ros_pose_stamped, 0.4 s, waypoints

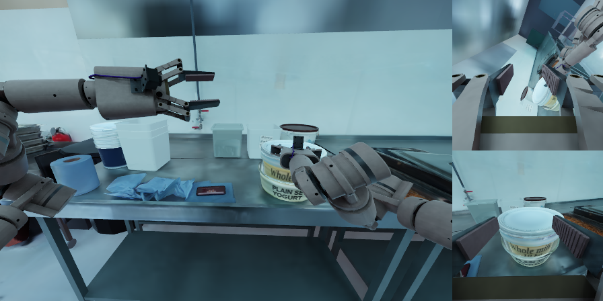R 565 -235 279, 94 -32 -11, -32 -95 0, 81. L 378 32 466, 30 -95 4, -43 -18 -88, 50. Base. Head 0 19. Camera 44 1 452, 94 1 -33, 0 -100 -1
right_pose: {position: {x: 0.5652, y: -0.2348, z: 0.2794}, orientation: {x: 0.735, y: -0.122, z: 0.659, w: 0.106}}
right_gripper: {position: 0.0814}
left_pose: {position: {x: 0.3776, y: 0.0321, z: 0.4660}, orientation: {x: 0.268, y: -0.639, z: 0.719, w: 0.063}}
left_gripper: {position: 0.0498}
base: {forward: 0.0000, left: 0.0000, turn_left: 0.000}
head: {pan: 0.000, tilt: 0.331}

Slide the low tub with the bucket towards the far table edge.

right_pose: {position: {x: 0.5808, y: -0.2149, z: 0.2101}, orientation: {x: 0.730, y: -0.108, z: 0.667, w: 0.099}}
left_pose: {position: {x: 0.3776, y: 0.0320, z: 0.4658}, orientation: {x: 0.267, y: -0.639, z: 0.719, w: 0.063}}
left_gripper: {position: 0.0500}
